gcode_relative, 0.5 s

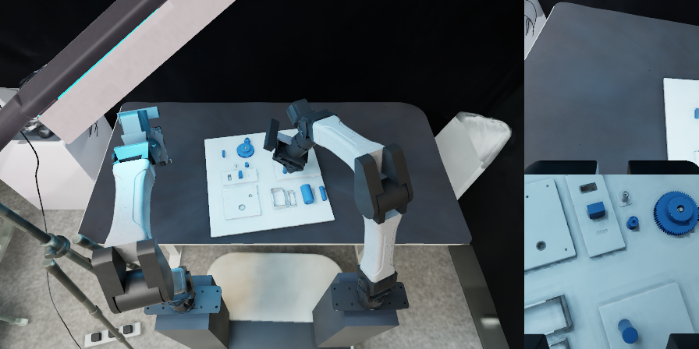R 379 -62 85, 13 43 -89, 98 -17 6, 29. L 329 317 197, 70 15 -70, 21 -98 0, 0. Camera -194 41 917, 55 -1 -84, -2 -100 0

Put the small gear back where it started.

T1 G91 G1 X36.8 Y33.3 Z0.2 A4.2 B-0.8 C-12.1 S28.8
